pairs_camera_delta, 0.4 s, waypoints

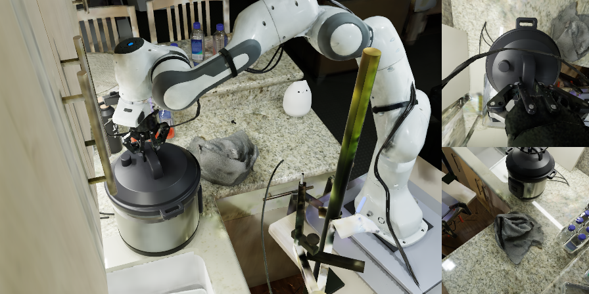R -201 22 1174, 1 73 68, 89 -32 33, 29. Camera 1100, -1 -75 -66

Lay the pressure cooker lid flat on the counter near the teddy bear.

position x=-2 y=-20 z=-29 rotation rx=-1.3 ry=-0.5 rz=-0.7 grip=-29
